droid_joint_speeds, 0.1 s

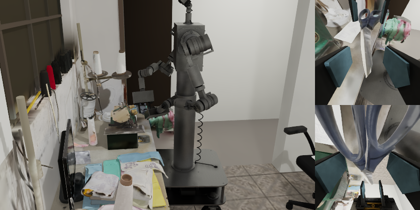R joints 129 -106 21 56 45 -72 -46, 312 -12 89, -11 33 -94, -95 -30 0, 66. L joints -69 -77 144 -103 -5 28 18, 262 99 89, 35 -73 -59, -90 -43 1, 51. Torso joints 164. Base. Camera 236 1916 841, -1 -94 -34, -100 1 0

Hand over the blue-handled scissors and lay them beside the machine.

[0.00, 0.00, 0.00, 0.00, 0.00, 0.00, 0.00, 0.33, -0.04, -0.08, 0.00, 0.10, 0.00, -0.03, 0.01, 0.38, 0.000, 0.000, 0.000, 0.00]
